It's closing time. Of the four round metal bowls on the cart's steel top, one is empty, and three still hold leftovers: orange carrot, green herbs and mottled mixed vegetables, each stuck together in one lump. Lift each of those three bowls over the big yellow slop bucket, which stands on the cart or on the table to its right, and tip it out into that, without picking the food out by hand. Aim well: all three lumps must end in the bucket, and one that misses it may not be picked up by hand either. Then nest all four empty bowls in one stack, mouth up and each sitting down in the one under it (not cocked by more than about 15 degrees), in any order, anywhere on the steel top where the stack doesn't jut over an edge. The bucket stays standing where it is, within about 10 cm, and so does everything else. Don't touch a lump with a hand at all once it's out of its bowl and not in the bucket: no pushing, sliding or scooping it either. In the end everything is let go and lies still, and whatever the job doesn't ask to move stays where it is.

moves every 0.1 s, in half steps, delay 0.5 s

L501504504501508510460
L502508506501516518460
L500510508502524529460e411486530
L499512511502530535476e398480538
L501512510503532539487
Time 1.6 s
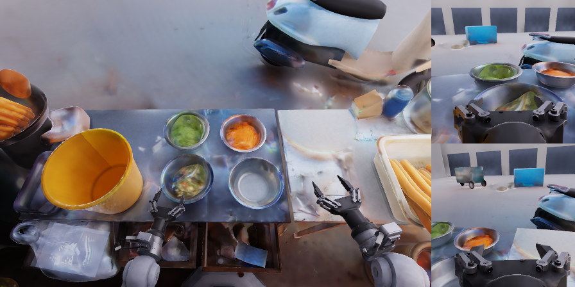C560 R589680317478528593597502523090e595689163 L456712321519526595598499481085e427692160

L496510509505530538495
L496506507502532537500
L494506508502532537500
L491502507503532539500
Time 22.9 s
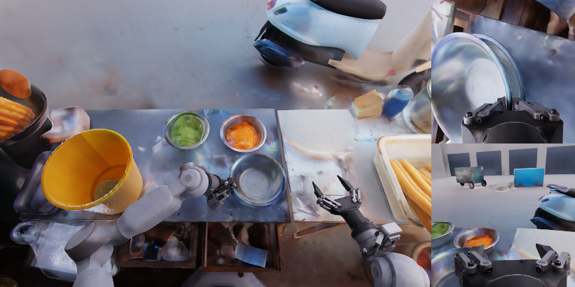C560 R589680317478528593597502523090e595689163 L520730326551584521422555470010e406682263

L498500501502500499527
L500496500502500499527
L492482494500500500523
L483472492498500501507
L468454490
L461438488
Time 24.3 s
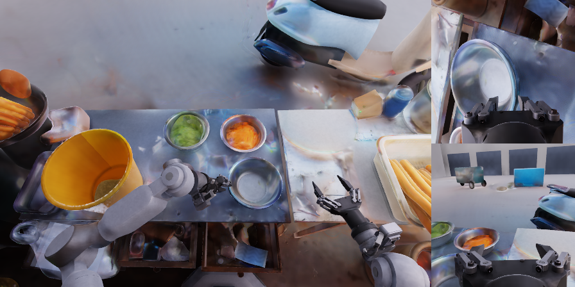C560 R589680317478528593597502523090e595689163 L510714322551583521422555470036e397675261

L484510523501488502500
L468518549501476504500
L447526576499462504500
L436528589499454502500
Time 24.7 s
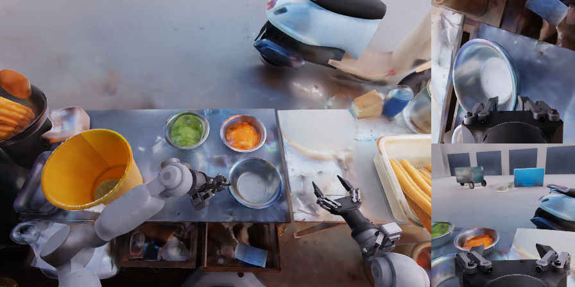C560 R589680317478528593597502523090e595689163 L509714323551583522423555469036e396674261

L429522591498450501500
L427518586496450501500e500492506
L424516582496452501500e498490509
L419514582498452499500
L414512577498450499500
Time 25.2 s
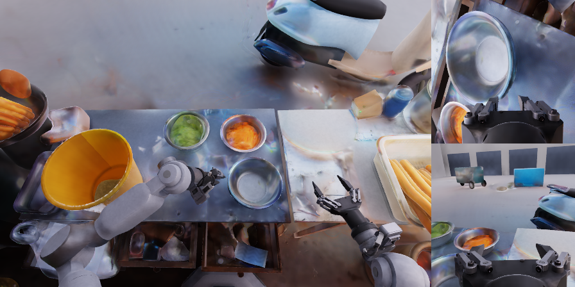C560 R589680317478528593597502523090e595689163 L498718338541585534433553449036e396674261

L411508575495450497500
L417504566494452500500
L418496563492452502500
L439492547490460503500
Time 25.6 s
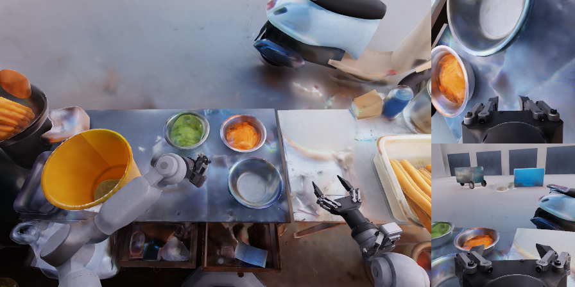C560 R589680317478528593597502523090e595689163 L485721352529585543452552429036e396673262

L450490537491464505500
L464492527493474504500
L478494517495482504500
L486498508499490502500
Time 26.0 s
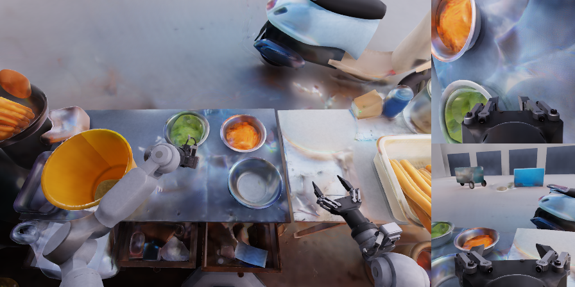C560 R589680317478528593597502523090e595689163 L468723365513588547480548415036e398673264

L499498504
hold
hold
L501520510
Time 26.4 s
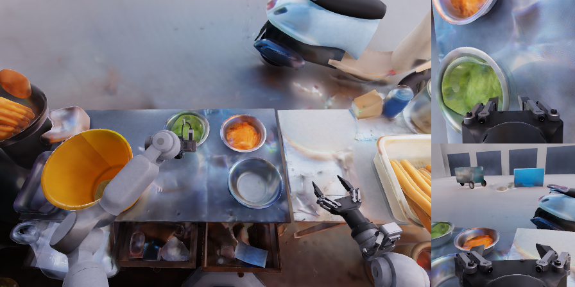C560 R589680317478528593597502523090e595689163 L460721371501590543497543410036e402670270

L500540521
L499558525
L500564527
L500558521
L499550517
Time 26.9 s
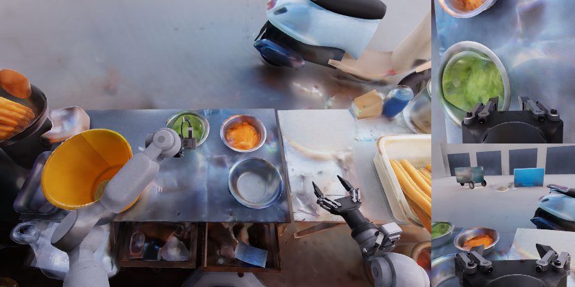C560 R589680317478528593597502523090e595689163 L460721372501590544498544410036e403671271

L498534513
L500526508
L499514504e512516497
L502506499e509514495
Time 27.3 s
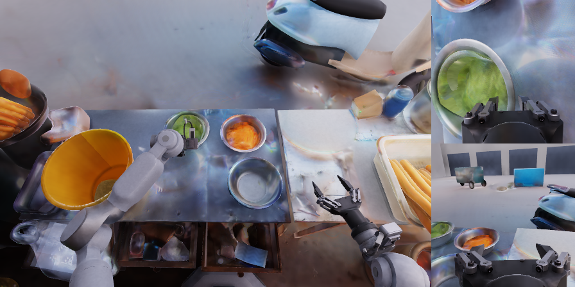C560 R589680317478528593597502523090e595689163 L460733378500590544497544410036e407674271

hold
hold
hold
hold
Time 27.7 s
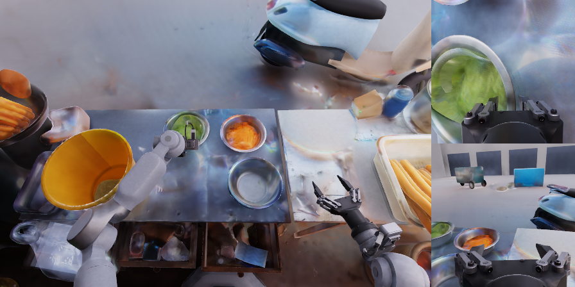C560 R589680317478528593597502523090e595689163 L459737380500590544497544410036e410676272

L500500500499500498464
L500500500499500498464
L500500500499500498476
L498500501500500500486
L498500501500500500486
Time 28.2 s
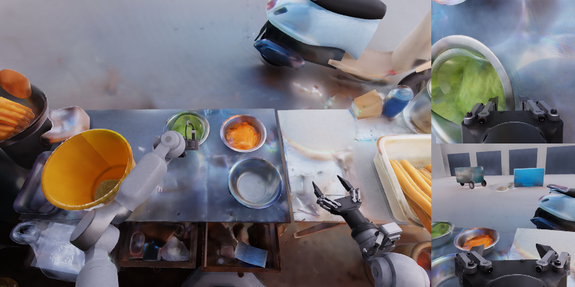C560 R589680317478528593597502523090e595689163 L460737380500590544497544410036e411677271

L500500500500500500486
hold
hold
L500476500
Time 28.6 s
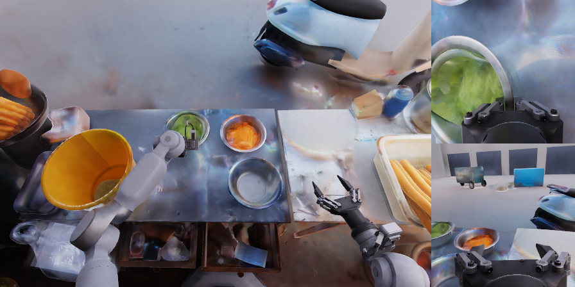C560 R589680317478528593597502523090e595689163 L460737380501590543498543410015e410676271

L500452500
L495414504505504503490
L492384509509508504490
L482396509515512508490
L476422509518514511490
L484462503510510507490
L497482503505504503490
L503492503
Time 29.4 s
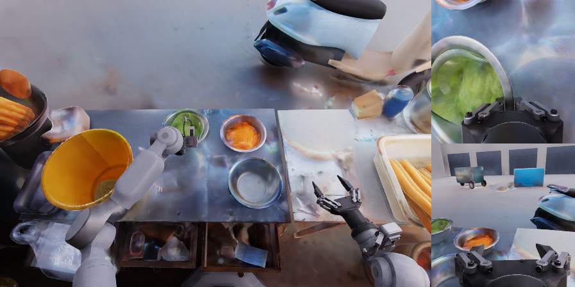C560 R589680317478528593597502523090e595689163 L458725379501590543495543410015e407673272

L503492503
L503492503
L504492505
L501494504
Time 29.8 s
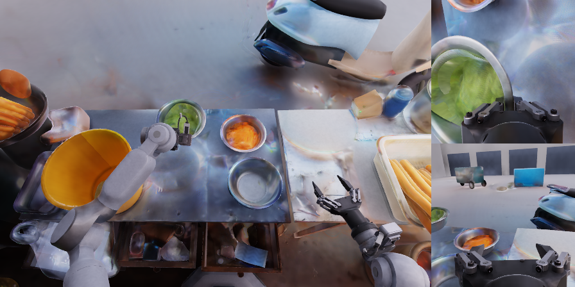C560 R589680317478528593597502523090e595689163 L455716379499587549487549414015e402669271

L501496502
hold
hold
hold
L483484507509506508490
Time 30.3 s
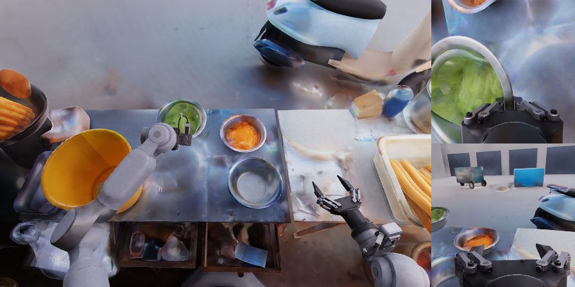C560 R589680317478528593597502523090e595689163 L455715379499587550487549414015e402669271

L467470514515514515490
L445454520522522525490
L432442524527526530490
L426424525528526532490
L420414527526524534490
L419402515521522529490
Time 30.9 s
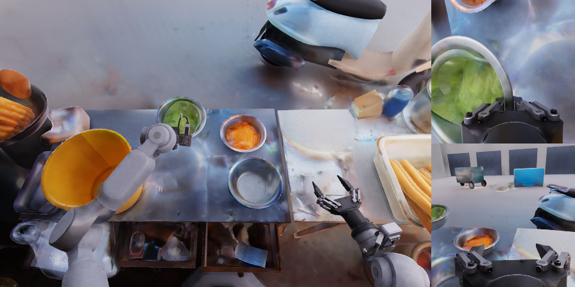C560 R589680317478528593597502523090e595689163 L451711382496582557477554419015e398667269

L416396499515520525490
L408396483512520519490
L404400471509520516490
L391414461506522515490
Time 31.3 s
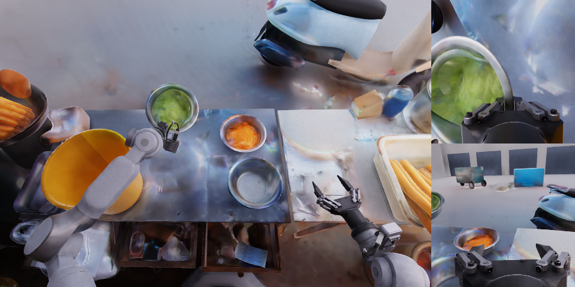C560 R589680317478528593597502523090e595689163 L438698387491570571453560435015e389661262

L390424457506524513490
L381436449504522515490
L383442442503522516490
L388446430501520518490
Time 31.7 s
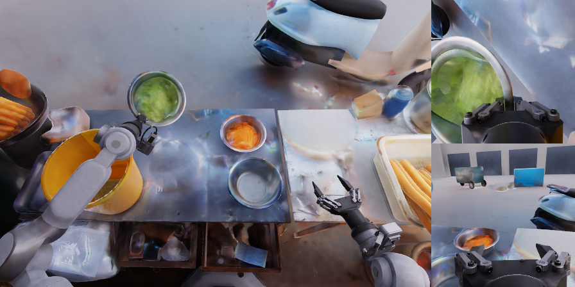C560 R589680317478528593597502523090e595689163 L420678384493563577435556449015e377650251

L389446424502516522490
L393452416502516529490
L398458413499516534490
L403464422495518541490
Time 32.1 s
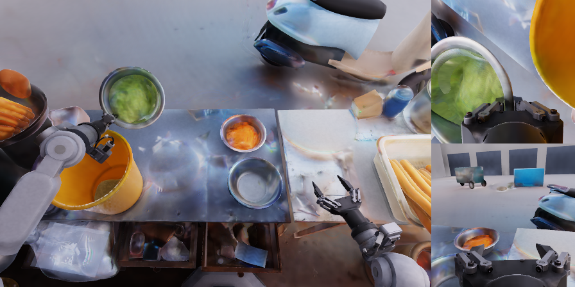C560 R589680317478528593597502523090e595689163 L399665374502560580420550465015e367636230

L408466433494520543490e517426435
L419460457493520541490e514436463
L421454473492520544490
L437452491496522543490
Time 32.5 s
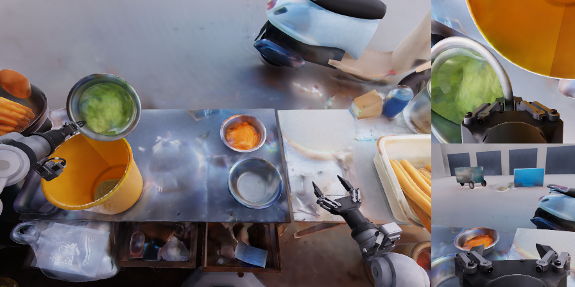C560 R589680317478528593597502523090e595689163 L376654356501560580406528479015e364619208

L439448499500522544490e514446498
L447448505504520543490e521422492
L452452508505518546490
L467462509509518545490
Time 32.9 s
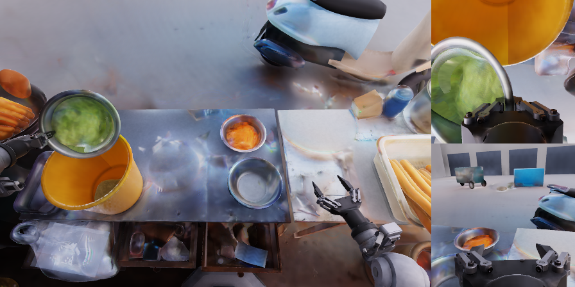C560 R589680317478528593597502523090e595689163 L362646348495563577400496496015e367607199

L477466513513518544490e521448488
L487478512515516544490e521456486
L492490509515512544490
L507502494525506535490
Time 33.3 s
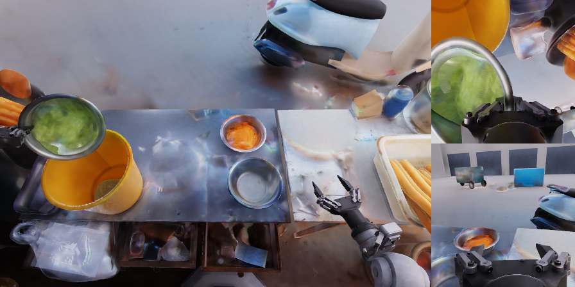C560 R589680317478528593597502523090e595689163 L353638349488559580406468510015e369599198

L515502479535502527490
L528510459534500524490
L533512449531500522490
L538512445531500522490
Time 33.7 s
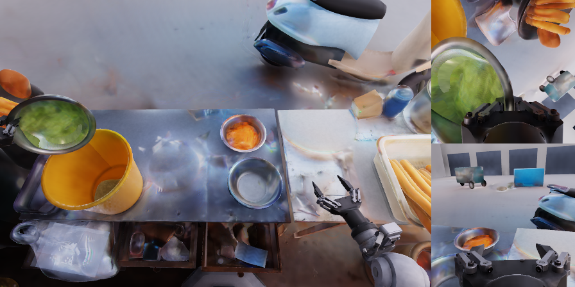C560 R589680317478528593597502523090e595689163 L350632352481545587423438515015e373592194

L538518443531500520490
L535522448528500517490
L526522453525498514490
L519520463518498511490e493500519
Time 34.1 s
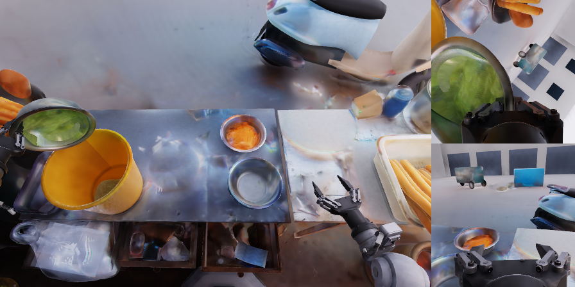C560 R589680317478528593597502523090e595689163 L355631346476517596437422498015e375591188

L515520473513500509490e492500521
L504512486508500506490
L496508495
L495502497
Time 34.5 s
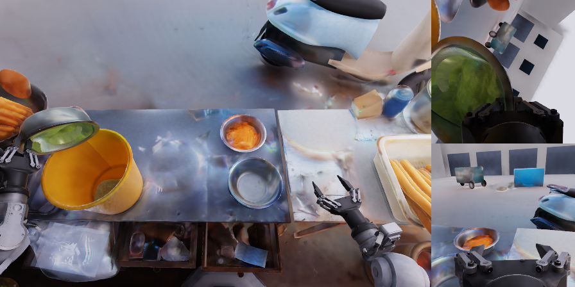C560 R589680317478528593597502523090e595689163 L362632336475492597449416480015e376591186

L493500498
L493500498
L496500499
L496500499
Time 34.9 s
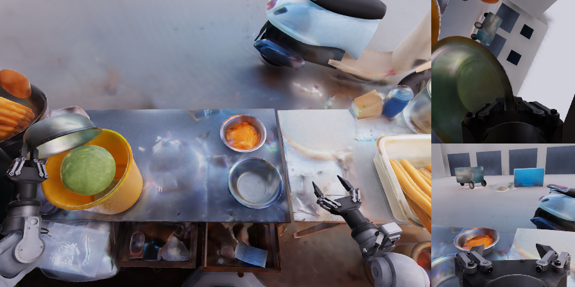C560 R589680317478528593597502523090e595689163 L365635332477485596452416475015e375591188

hold
hold
hold
hold
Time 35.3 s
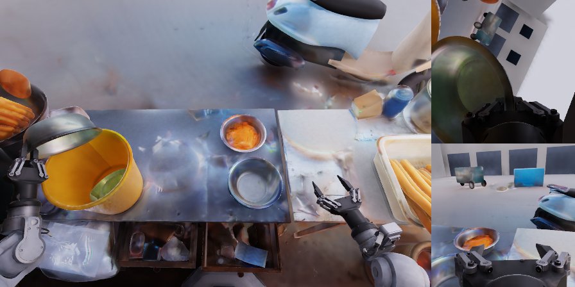C560 R589680317478528593597502523090e595689163 L364635332476485596453416475015e375591188

L527492515499502488490
L556484528499504475490
L603472547502510462490
L622474556501512452490
L637484558502514449490
L636496552500514450490e466570562
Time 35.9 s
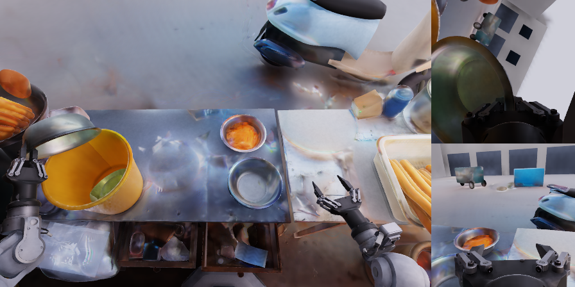C560 R589680317478528593597502523090e595689163 L364636333475487596450417475015e374593189

L634524545496512449490e467574574
L628538540492510452490
L626558534487510454490
L618560528485510456490
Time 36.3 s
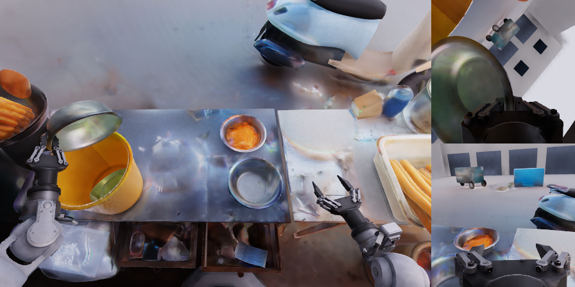C560 R589680317478528593597502523090e595689163 L384633343477495597425437479015e370602194

L616562521483510461490
L617564514479508462490
L618562506475508464490
L619560501474508466490
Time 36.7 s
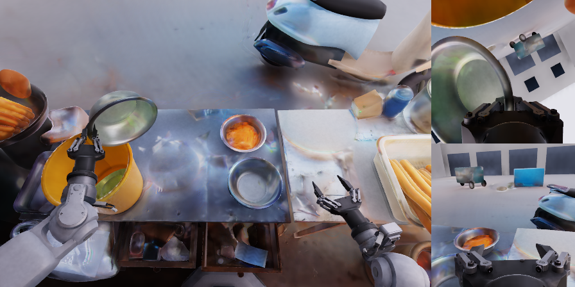C560 R589680317478528593597502523090e595689163 L409643351483510598407466487015e365618209

L617558493474506468490e536590581
L617560487472506468490e543588577
L617558479468508470490
L615556473467508472490
